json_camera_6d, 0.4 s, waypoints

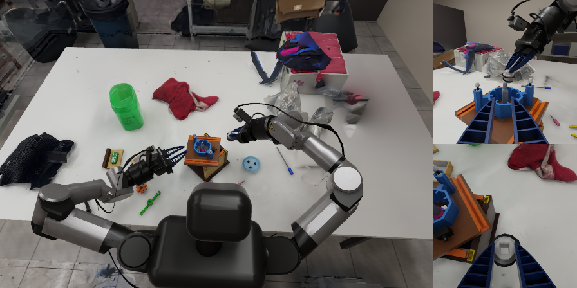R 76 -45 1074, -59 6 81, 57 -68 46, 26. L -137 27 1003, 86 -47 20, 49 70 -52, 21. Camera 1051, 0 -55 -83
{"right": {"position": [0.076, -0.045, 1.074], "rotation": [-0.574, -0.732, -0.366, 0.572, -0.679, 0.461], "gripper": 0.026}, "left": {"position": [-0.137, 0.027, 1.003], "rotation": [-0.104, -0.546, -0.831, 0.495, 0.697, -0.519], "gripper": 0.021}}

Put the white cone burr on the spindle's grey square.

{"right": {"position": [-0.029, -0.043, 0.987], "rotation": [-0.479, -0.818, -0.319, 0.721, -0.574, 0.389], "gripper": 0.000}, "left": {"position": [-0.137, 0.027, 1.003], "rotation": [-0.105, -0.547, -0.830, 0.495, 0.695, -0.521], "gripper": 0.021}}
